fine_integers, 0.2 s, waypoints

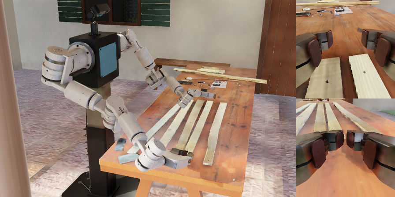R 637 -214 32, 24 91 -34, 96 -26 -3, 20. L 578 736 40, 11 93 -35, 99 -13 -3, 82. Camera 945 -1676 888, -32 88 -34, 94 34 0
63741,-21380,3232,-16945,-12618,-11523,2028,57806,73598,3966,-15819,-13617,-10692,8150

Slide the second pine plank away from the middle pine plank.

63725,-21385,3021,-16878,-12682,-11482,2126,57818,73590,3957,-15821,-13617,-10692,7787
